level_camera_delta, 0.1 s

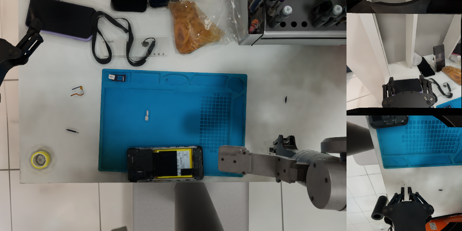R 205 586 -84, 0 100 0, 4 0 100, 10. L -267 458 154, 25 29 92, 97 -4 -25, 72. Camera 618, -1 100 -1, 100 1 0

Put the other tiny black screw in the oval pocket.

R503502497500500500501
